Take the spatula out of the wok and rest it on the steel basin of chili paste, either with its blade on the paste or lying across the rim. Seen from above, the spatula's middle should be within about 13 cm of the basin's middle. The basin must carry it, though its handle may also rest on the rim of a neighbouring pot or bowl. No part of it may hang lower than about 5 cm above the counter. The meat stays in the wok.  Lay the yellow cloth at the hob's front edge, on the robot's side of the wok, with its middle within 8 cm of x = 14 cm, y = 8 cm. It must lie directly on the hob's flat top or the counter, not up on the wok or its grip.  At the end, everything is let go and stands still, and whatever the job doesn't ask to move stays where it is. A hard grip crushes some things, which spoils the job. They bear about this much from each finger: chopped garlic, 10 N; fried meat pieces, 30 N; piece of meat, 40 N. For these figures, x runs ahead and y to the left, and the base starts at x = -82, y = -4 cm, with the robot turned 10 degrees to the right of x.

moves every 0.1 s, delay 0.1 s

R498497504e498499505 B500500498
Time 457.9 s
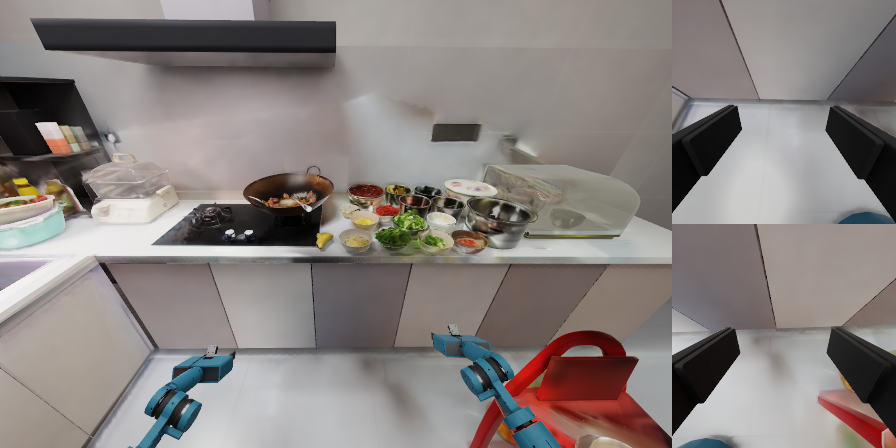C530 R598696385500569573600502498072e605654257 L395706374501567574600497501072e389658241 E500530

R487491513499501501500e491497518 L501497503
R479479527498502502500e483493535 L502498503
R471465538497502502500e476487551 L501498503
R463451545496503503500e471478563 L501498502
R456437548496503503500e467469570 L501498502
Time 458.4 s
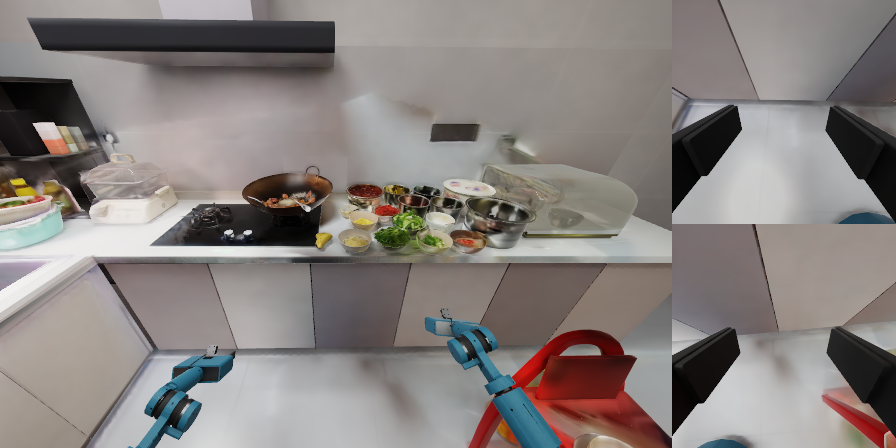C530 R597687391502573569600505492072e603651267 L400708369502567574600497500072e393659237 E500530

R452424546496502502500e464459572
R450413539496502501500e463449569
R450406530497502500500e462442563
R453403520498501498500e463438554
R458407509498501497500e466437544
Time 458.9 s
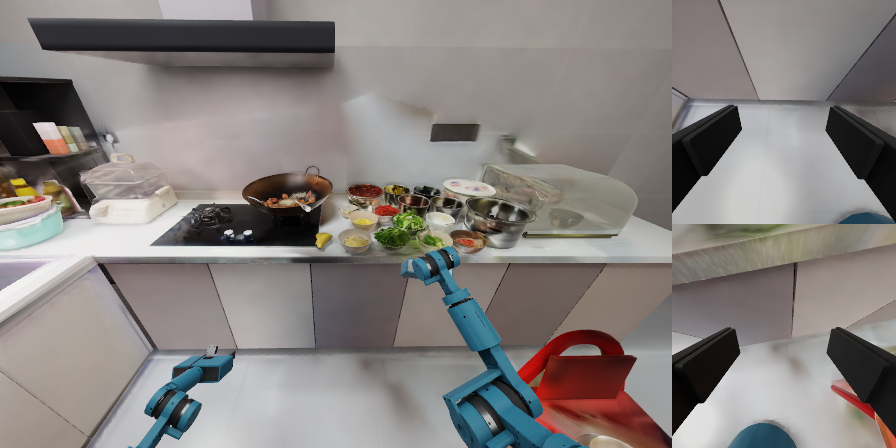C530 R575646410505579561599506484072e586627302 L400708369502567574600497500072e393659237 E500530

R464414501498501497500e470440534
R471427496499501497500e474447524
R478445494500500497500e480460515
R485468495500500497500e488476508
R492487498e494490503
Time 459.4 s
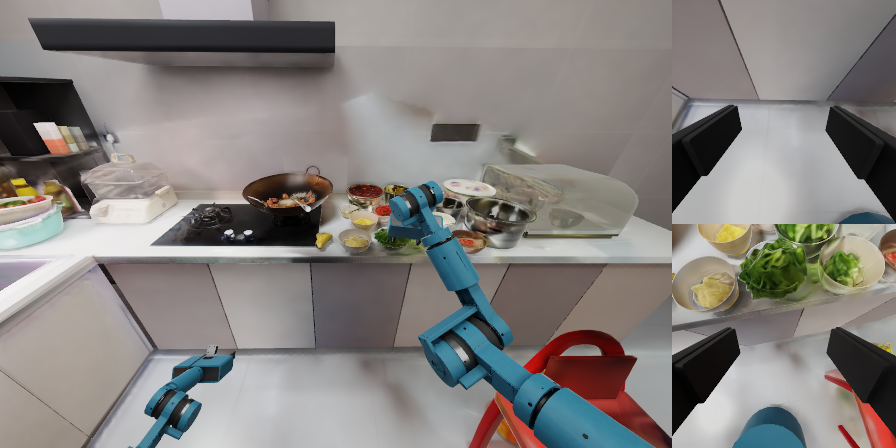C530 R562609410510581558598501481072e574602317 L400708369502567574600497500072e393659237 E500530

R496497499
R497500499
R497500500
R497500500
R497500500
hold
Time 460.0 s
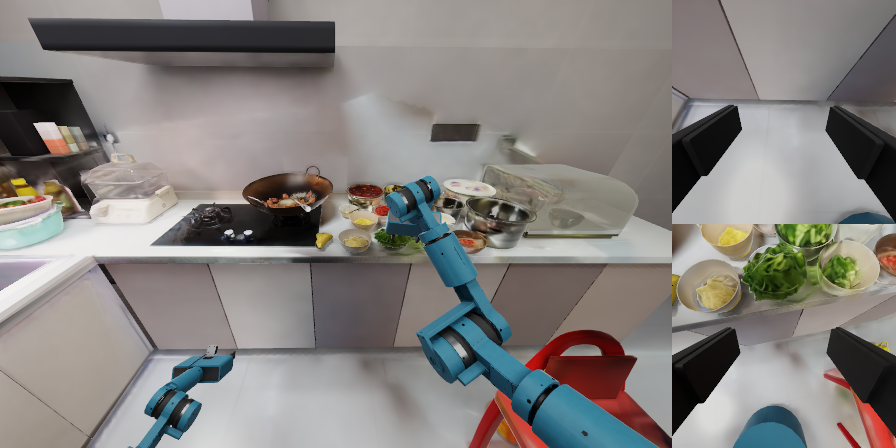C530 R561608410511581558598501481072e573599318 L400708369502567574600497500072e393659237 E500530

hold
R499494500
R499488500
R500486500e513484505
R500485500e516482505
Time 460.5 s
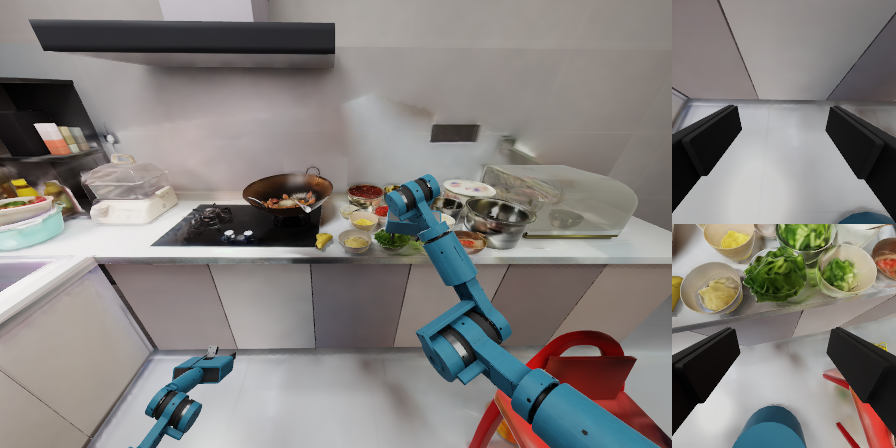C530 R559606409510581558598500482072e573598318 L400708369502567574600497500072e393658237 E500530

R504484501
R502484500 L500502500
R500485500 L500504500
R500484500e509482503 L500504500
R500489500e505488501 L500505499
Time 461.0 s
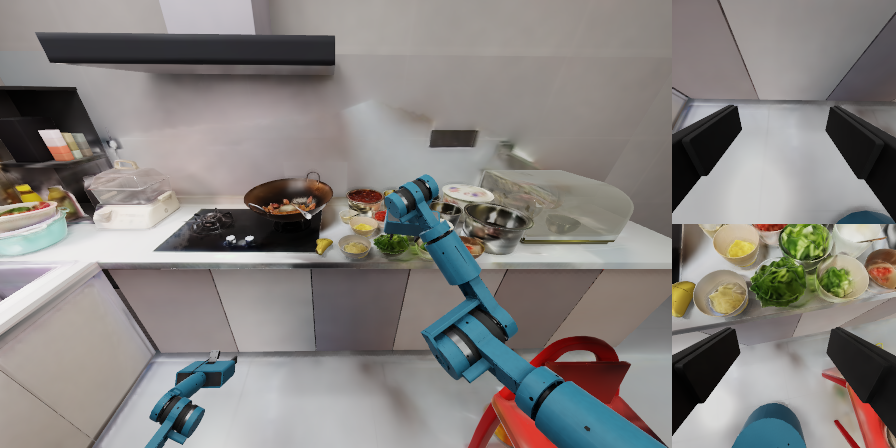C530 R555607414510581558599500483072e573599324 L397716371501567574600497502072e393660239 E500530

R502488501 L500505499
R499487500 L501506500
R499485500 L500505500
R500485500e508482502 L500505500
R500484500e510482503 L500504500
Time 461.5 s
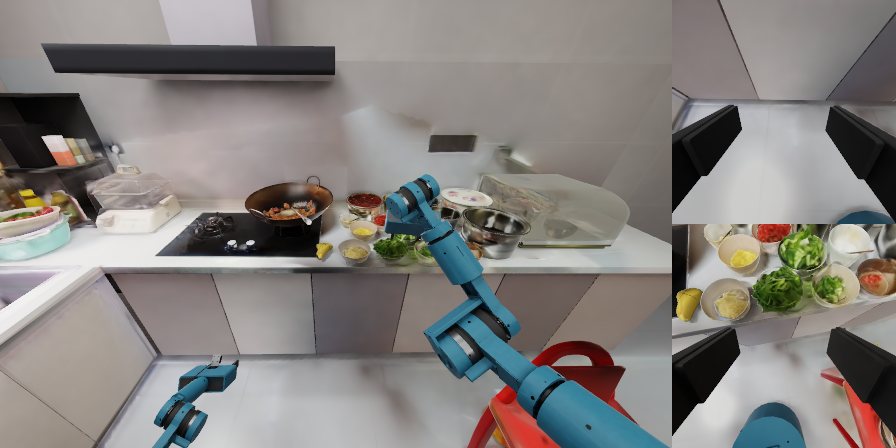C530 R556603414511581558598500482072e574595324 L397719373502567574600497500072e393656242 E500530

R502484501 L501504499
R501485501 L501506499
R500485500 L500506500
R500489500 L500506500
R500495500 L501506499
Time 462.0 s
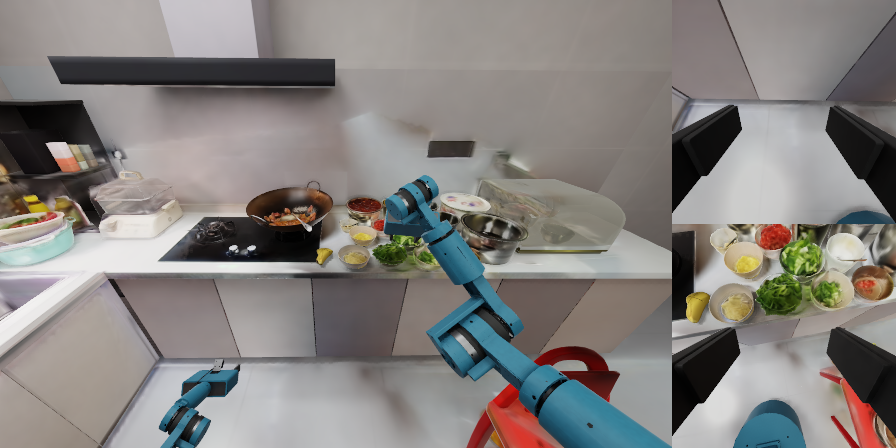C530 R558604415511581558598500482072e577595326 L399726373502567574600497501072e397657243 E500530

R498499500 L501507499
Re505498501 L500505500
Re508497502 L500504500
Re509497502 L500502500
Re509497502
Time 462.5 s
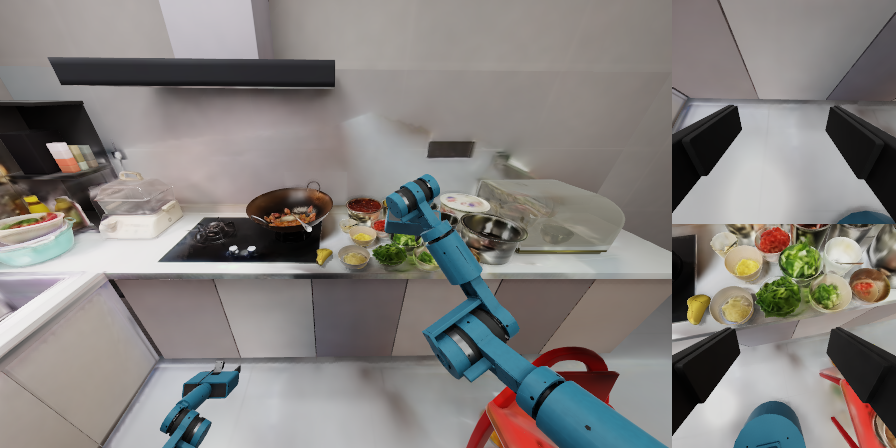C530 R558604415510581558598500482072e575596325 L399729373502567574600497501072e398657244 E500530

Re508497502
Re508497502
B505498505
B510497511
B514495514
B517494518
B518493519
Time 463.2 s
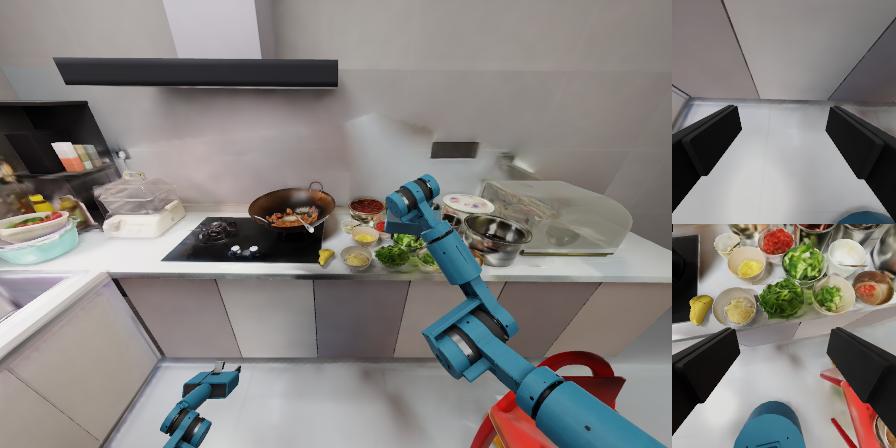C530 R557609414511581558598500482072e573600323 L397733372502567574600497500072e396662242 E500530

B518493519
B518493520
B518493520
B518493520
B518493520
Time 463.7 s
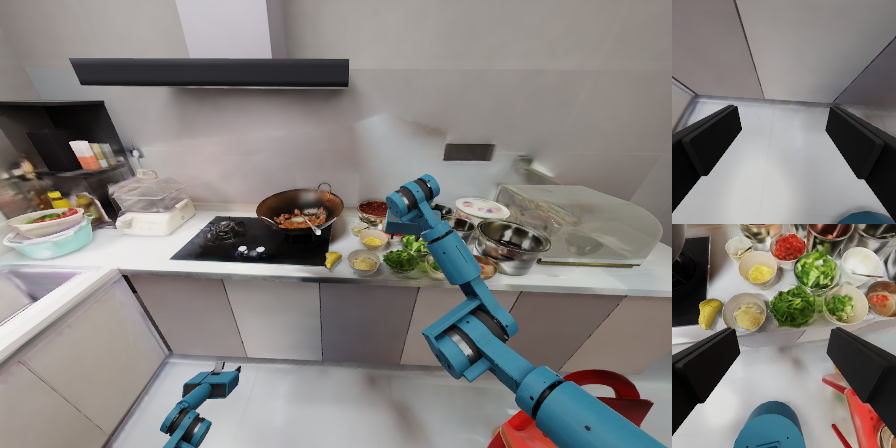C530 R559607415511581558598500482072e575598325 L399731374502567574600497500072e398660245 E500530

B518493520
B519493520
B519493520
B519492520
B518492520
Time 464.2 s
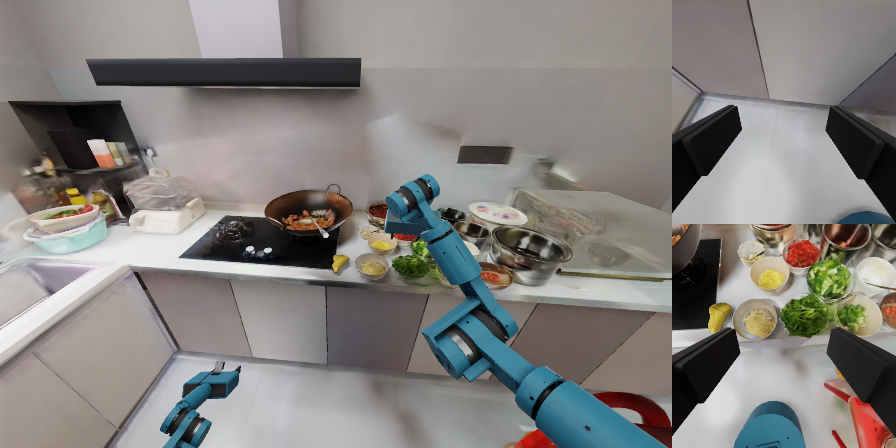C530 R557606419510581558598500483072e573597329 L397730377501567574600497501072e397659247 E500530

B518492520
B518493520
B518493520
B518493520
B518493520
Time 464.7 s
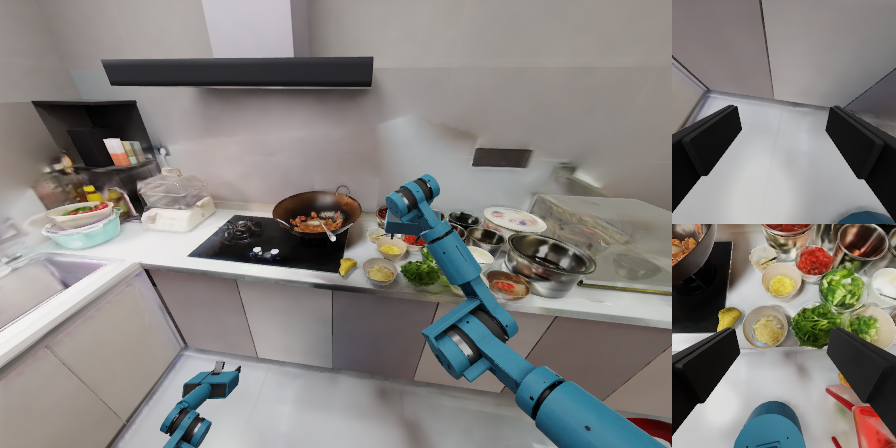C530 R554609415510581558599500484072e573601325 L396734370501567574600497502072e397662241 E500530

B518493520
B518493520
B518493520
B518492520
B518492520
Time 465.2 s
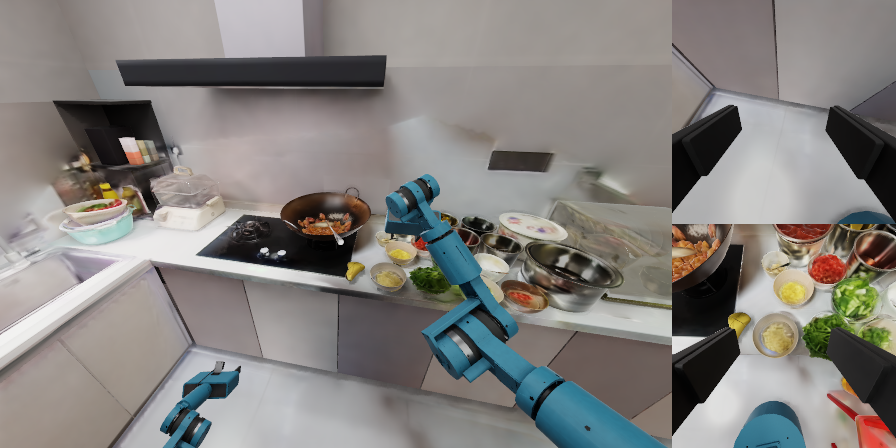C530 R557608413511581558598500482072e574600323 L398733372502567574600497501072e397661242 E500530

B518492519
B518493519
B518493520
B518493520
B518493520
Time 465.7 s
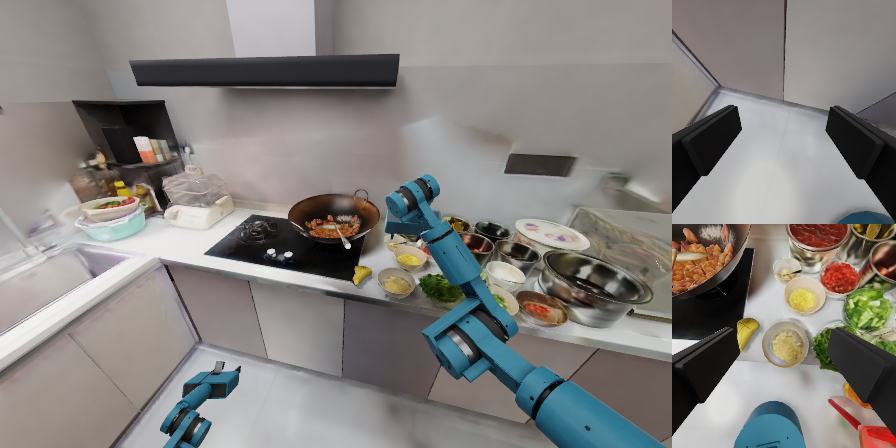C529 R561609413510581558599500484072e579600323 L402733369501567574600497502072e404662239 E500530

B518492520
B518492520
B518492520
B518493520
B518493520
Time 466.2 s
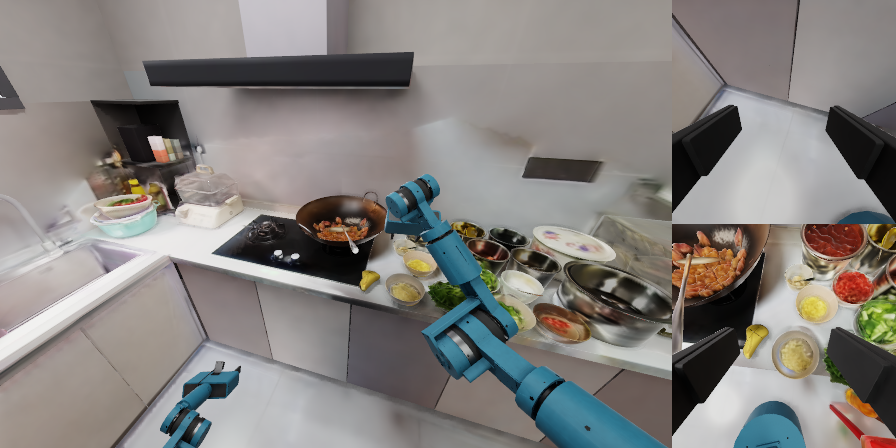C531 R557609412510581558598500483072e574601321 L398734369501567574600497501072e398662240 E500530

B518493520
B518493520
B518492520
B518492520
B518492520
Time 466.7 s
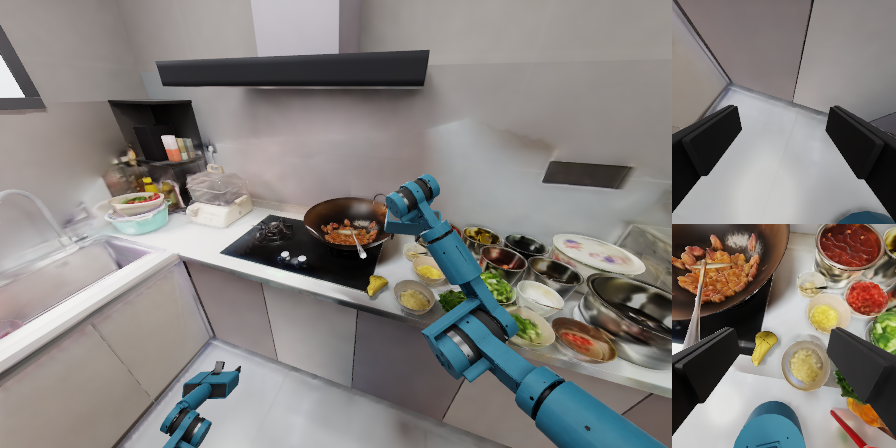C530 R557607411511581558598500482072e574599320 L398732369502567574600497500072e397660240 E500530

B518492520
B518493520
B518493520
B518493520
B518493520
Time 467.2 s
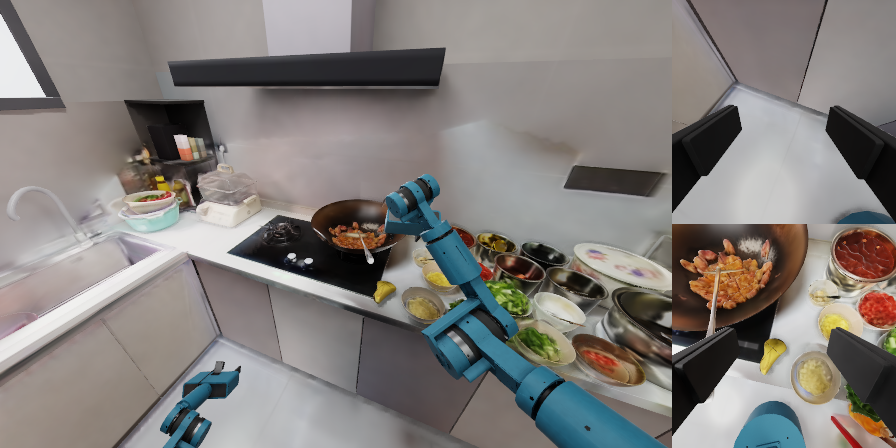C530 R557608414510581558599500483072e575600324 L398733371501567574600497502072e399661241 E500530

B518493520
B518493520
B518493520
B518494520
B518494520
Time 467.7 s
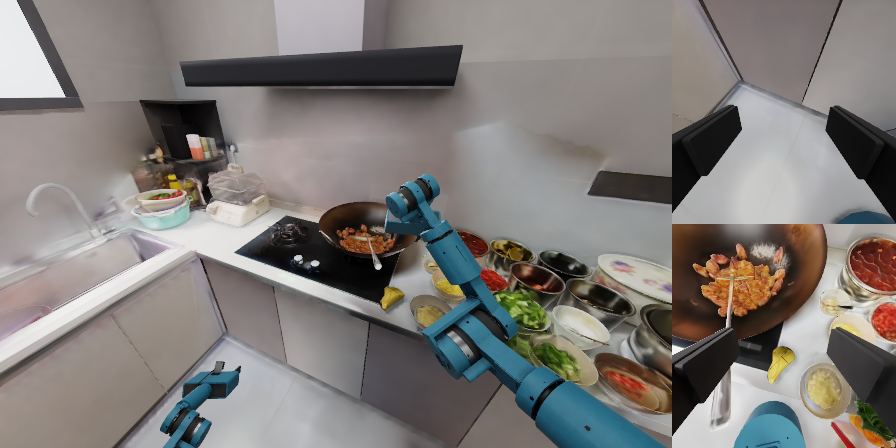C530 R559607415510581558599500483072e577599325 L400731372501567574600497501072e401660242 E500530

B518494519
B518494520
B519494520
B519495520
B519495520
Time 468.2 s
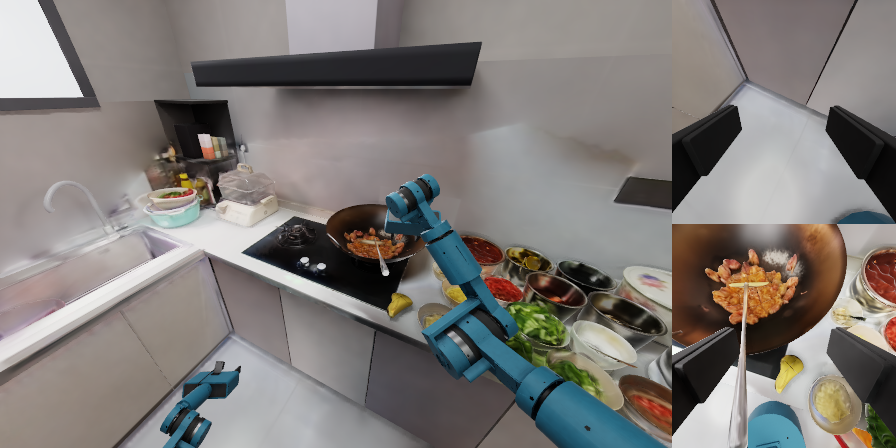C530 R558607414510581558598500483072e575599323 L398731371502567574600497501072e398660242 E500530

B519495520
B519494520
B518494520
B518494520
B518494520
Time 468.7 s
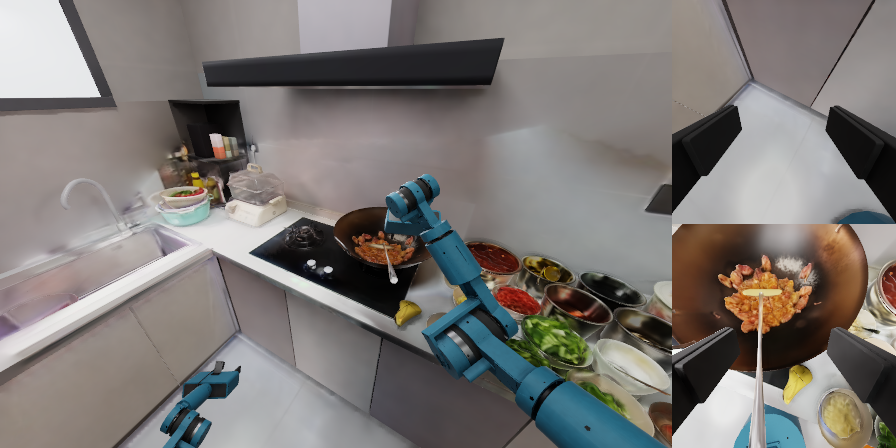C530 R563608416510581558599500483072e580600326 L404733373501567574600497501072e404661244 E500530

B519495520
B519495520
B519494520
B519494520
B514496514
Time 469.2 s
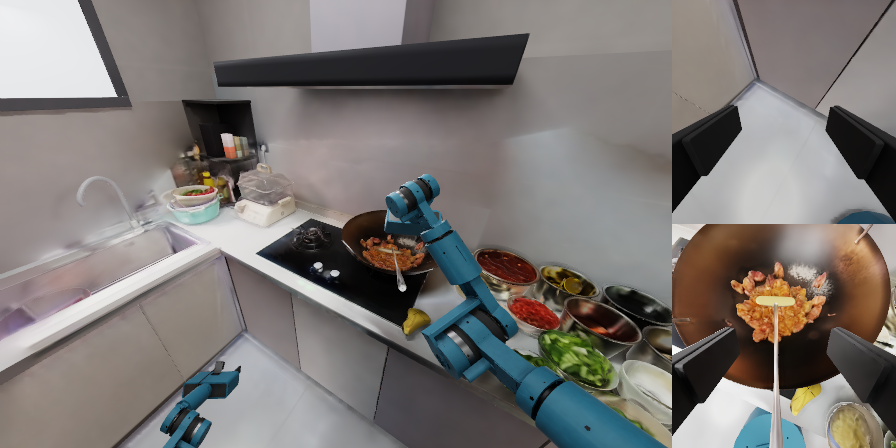C530 R556612413510581558598500483072e573604322 L397737371501567574600497501072e396665241 E500530

B509497509
B505499505
hold
hold
hold
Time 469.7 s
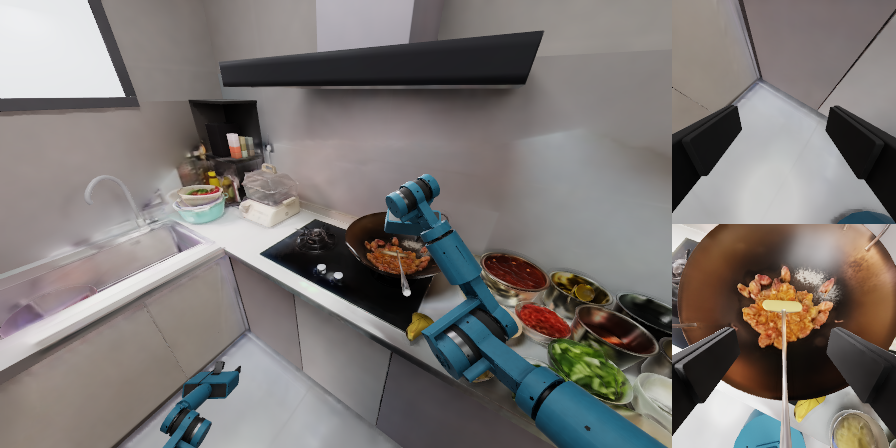C530 R562605416511581558598500482072e579598325 L403730375502567574600497500072e402658245 E500530

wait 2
R500521504500499496500e500511495
R501562509500497489500e503530486
R501572507499496487500e505534483
R501539500498498493500e502517491
R501509499
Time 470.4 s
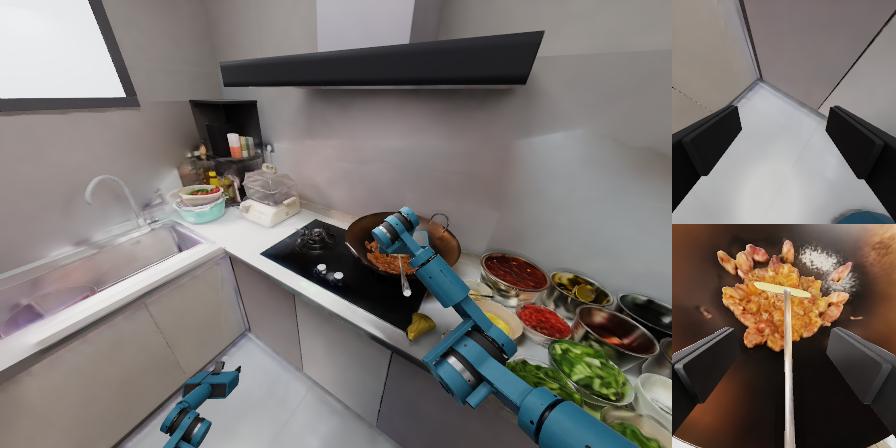C530 R561626418518580558598488486072e579606321 L403730375502567574600497500072e402658245 E500530

hold
hold
hold
hold
R502505500501500500460
R504511499501500500460
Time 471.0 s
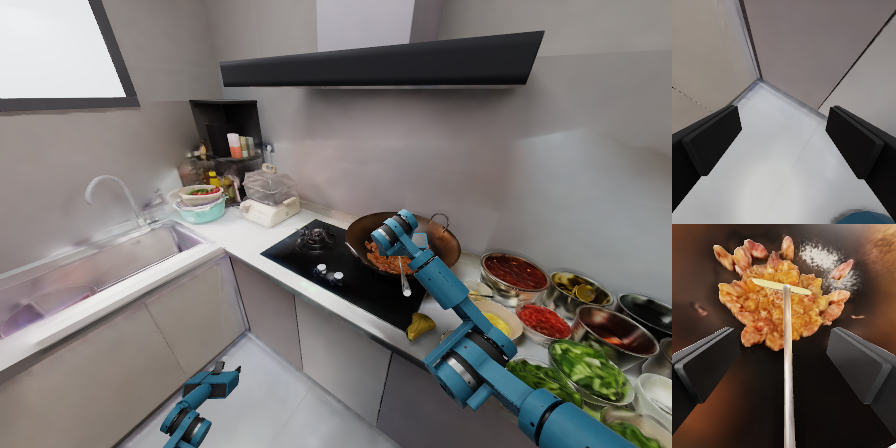C530 R562627419518579558598487486066e580607321 L403730375502567574600497500072e402658245 E500530

R504514498500500500465
R504512499500500500481e513505500
R503510499500500499493e515503501
R504505500500500499472
R501502500500500500473
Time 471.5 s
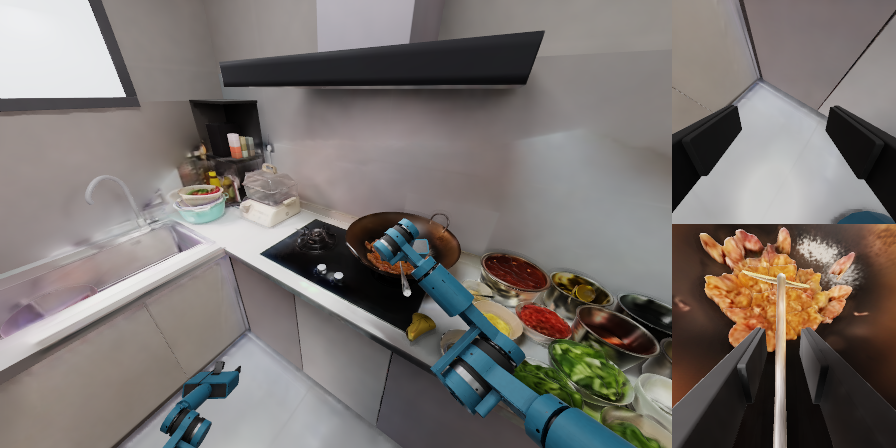C530 R564632418520579559598486486020e584610320 L403730375502567574600497500072e402658245 E500530

R500500500500500500486
R500500500500500500493
R500500500500500500493
R500500500500500500493
R500494500
R500488500
R500486500
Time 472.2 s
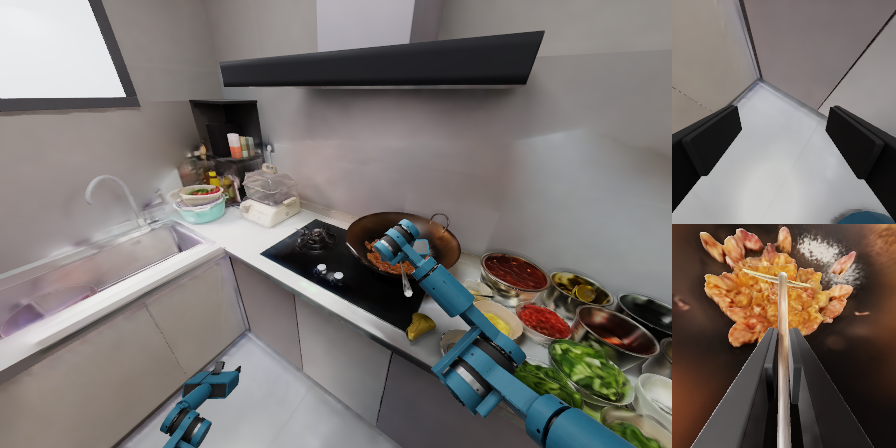C530 R564631418519579558598486486007e584610320 L403730375502567574600497500072e402658245 E500530

R500484500
R500484500e507488508
R500485501e508487508
R502486502
R500493500
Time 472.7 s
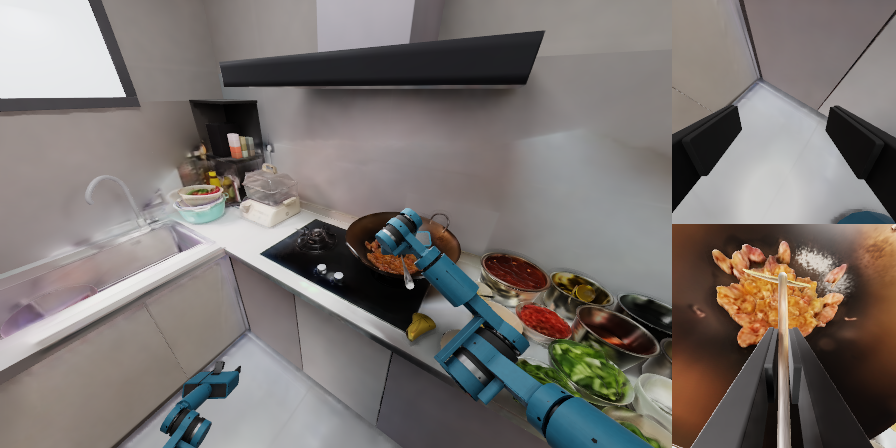C530 R564624418519579558598487487007e586605323 L403730375502567574600497500072e402658245 E500530

R500498500
hold
hold
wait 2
R504499503501500501493e504501500
R516498510503499502493e518504501
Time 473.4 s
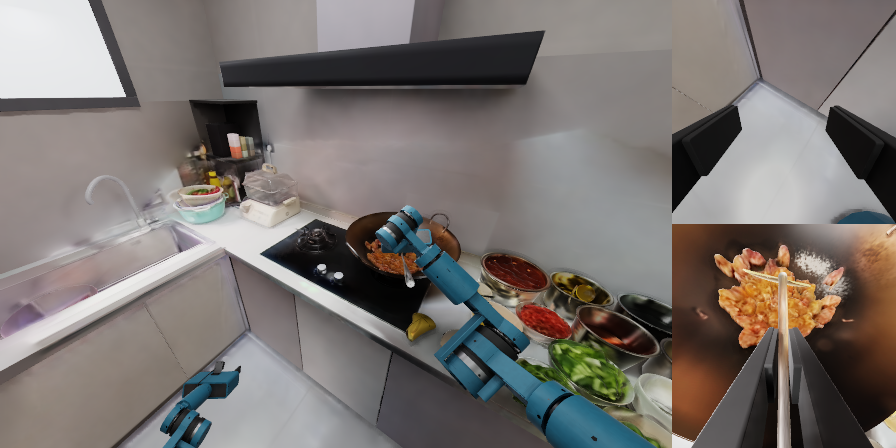C530 R564623418519579558598487487007e588605323 L403730375502567574600497500072e402658245 E500530

R532495519507498503493e536507501
R548491525510497505493e553510498
R561486525513495505493e566512493
R570479520515494504493e576511487
R575473512516494503493e582507479
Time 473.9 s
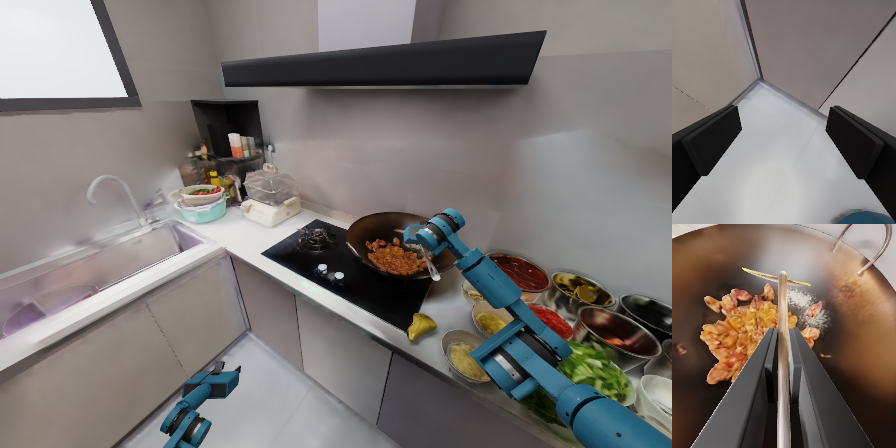C530 R585617430508568573600497492007e611608321 L403730375502567574600497500072e402658245 E500530

R575466503517493501493e584503471
R571462493517493499493e583499464
R562461483517492498493e577495458
R552462475515492497493e569491455
R541465472512493496493e558488457
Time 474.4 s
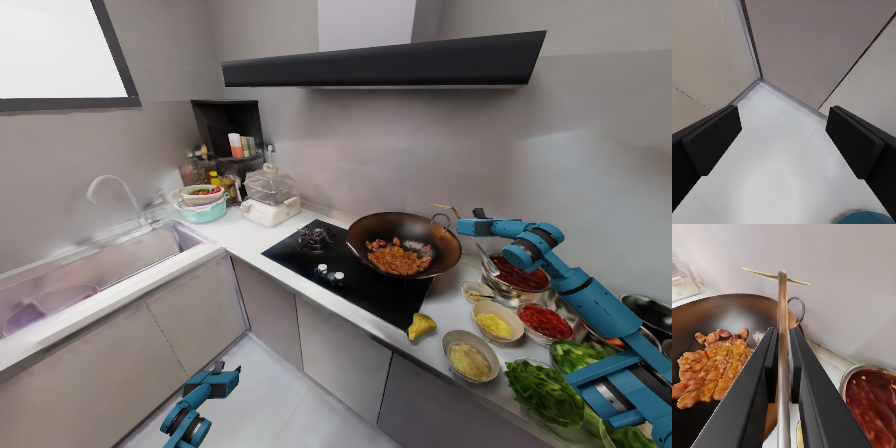C530 R619597427495541591600498507007e652609304 L403730375502567574600497500072e402658245 E500530

R529470473510494496493e545487462
R519478477507495497493e533489470
R511488486504497498493e519493482
R505495495e507497493
hold
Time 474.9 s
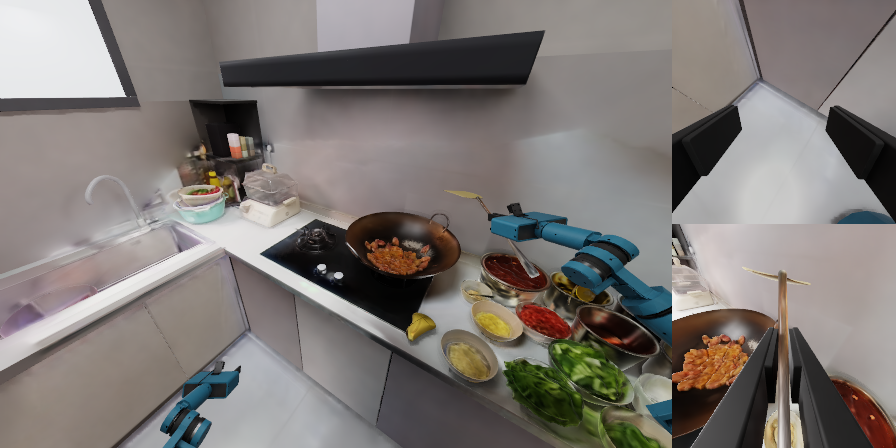C530 R630585417487528595598492516007e671604289 L403730375502567574600497500072e402658245 E500530

hold
hold
hold
hold
R511515501498501498493e503502493
R537552501495502494493e510508476
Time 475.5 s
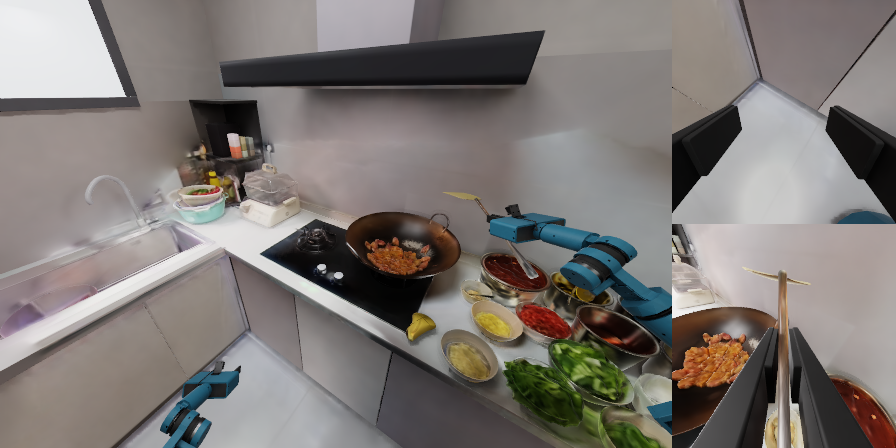C530 R630587417487529595598491516007e672605287 L403730375502567574600497500072e402658245 E500530

R567591494492504490493e518512458
R585610482489505486493e521510448
R582600473489504485493e518505453
R555565477493502490493e512501468
R522526489497501496493e505499486
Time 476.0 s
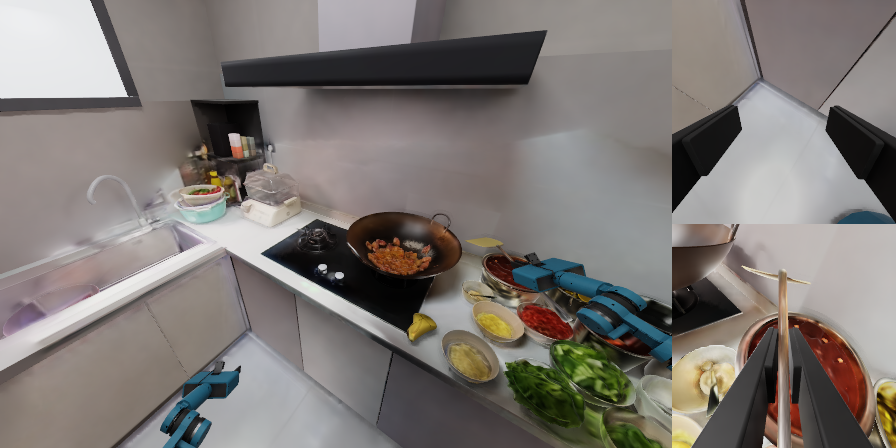C530 R665631409500544590595473513007e679609269 L403730375502567574600497500072e402658245 E500530

R505505497
hold
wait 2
R503507502e499501501
R507520505499500500493e497504503
R509523505e496504504
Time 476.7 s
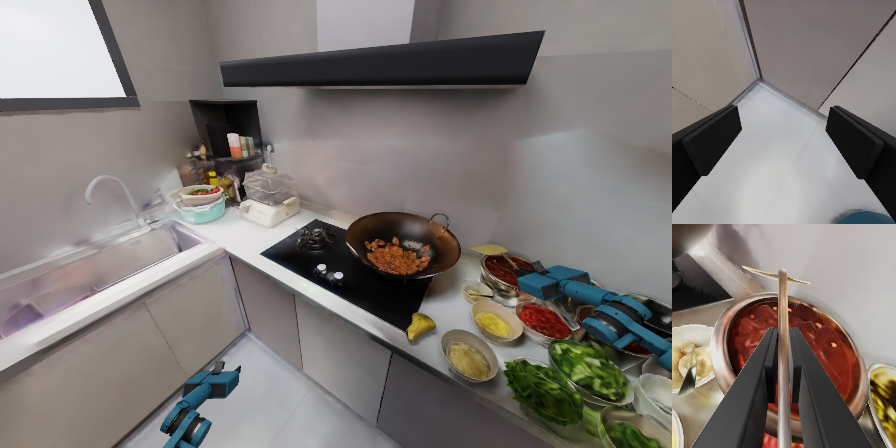C530 R669636408502545589595470513007e680609266 L403730375502567574600497500072e402658245 E500530

R504511502e498502502
R500502500
hold
hold
hold
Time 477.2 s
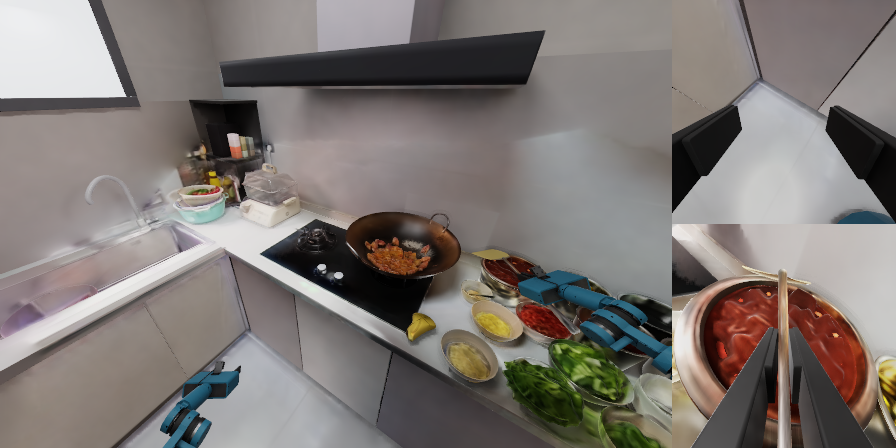C530 R672641409503546589594470513007e679609266 L403730375502567574600497500072e402658245 E500530

R500500500499500500525
R500500500499500500525
R500499500500500500517
Re507486500
R499495499500500500540e510480500
R500488497500500499540
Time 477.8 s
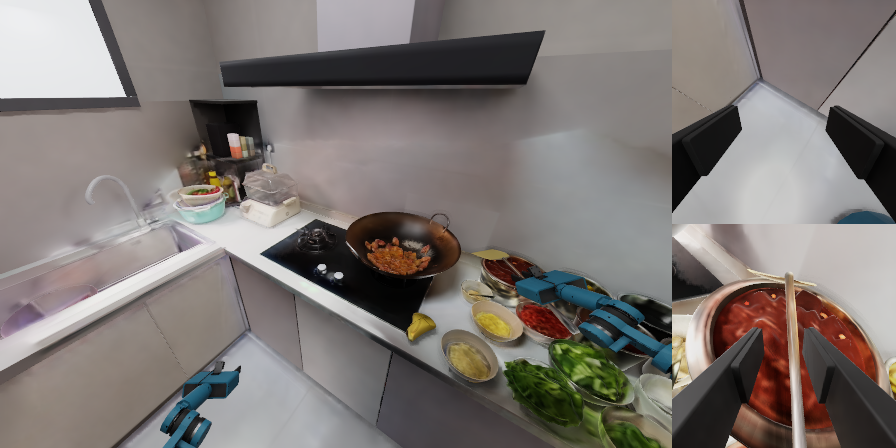C530 R670641409501546589595472513038e680607267 L403730375502567574600497500072e402658245 E500530

R497486496500500500527
R496487496500500500511
R496487497e510479500
R496488497e510477500
R499491497
